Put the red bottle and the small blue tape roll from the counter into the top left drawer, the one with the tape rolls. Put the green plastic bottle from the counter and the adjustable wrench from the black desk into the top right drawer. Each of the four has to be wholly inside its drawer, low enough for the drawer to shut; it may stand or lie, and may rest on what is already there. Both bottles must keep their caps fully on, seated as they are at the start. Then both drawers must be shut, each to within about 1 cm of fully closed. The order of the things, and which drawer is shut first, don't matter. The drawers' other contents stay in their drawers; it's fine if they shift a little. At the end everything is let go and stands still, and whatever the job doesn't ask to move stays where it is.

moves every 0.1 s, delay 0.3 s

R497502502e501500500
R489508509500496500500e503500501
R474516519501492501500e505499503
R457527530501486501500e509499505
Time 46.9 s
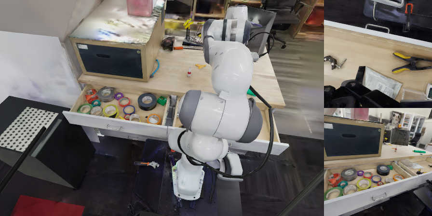C551 R585659419513596474401512495084e538598324

R437538538502482502500e511498508
R419548540502478503500e513498510
R402557536502475503500e514498512
R388563527502472504500e515498514
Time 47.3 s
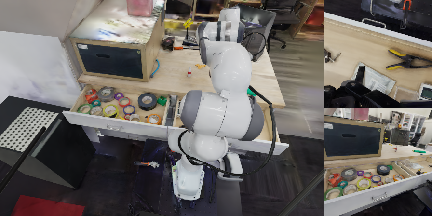C551 R576665425515596476402511483084e540598326

R377568514502470505500e514498516
R412549504502479504500e510499511
R409551491501479504500e508499511
R403555478501477505500e507499512
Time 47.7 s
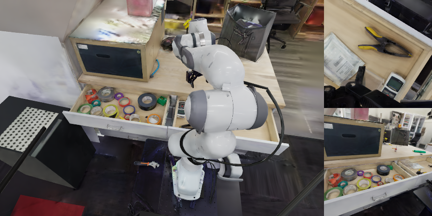C551 R544682435518597482411508456084e543597330

R386566460501472506500e507498515
R414551464501479504500e505499512
R417553450500478504500e503499513
R422554438499477505500e501499513
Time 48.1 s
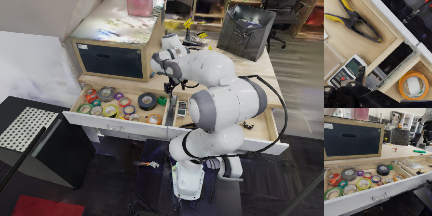C551 R514699431518597487425505434084e545596334

R420560421499474506500e500499514
R427564406499472505500e497499514
R442562399499473504500e495499513
R460556401499475503500e494499511
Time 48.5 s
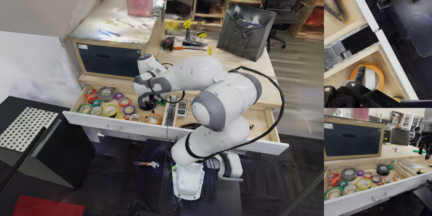C551 R489715414518598491444502417084e546596339

R476549408499478503500e494499509
R489542419499480503500e495499507
R497535430499483503500e495500505
R503528443499487502500e496500503
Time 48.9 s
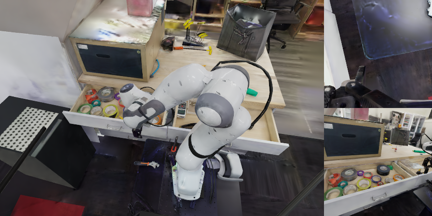C551 R473733384518598494470500404084e544595343

R504521457499490502500e497500502
R503514472500494502500e498500501
R501507485500498502500e500500500
R499503492
